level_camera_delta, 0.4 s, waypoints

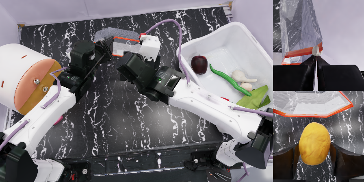R -9 622 312, -13 65 75, 98 22 -2, 66. L -107 585 419, 14 39 91, -32 -85 42, 1. Camera 825, -1 94 35, 100 1 0

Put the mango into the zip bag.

R493462509512501507461 L500500500500500500499
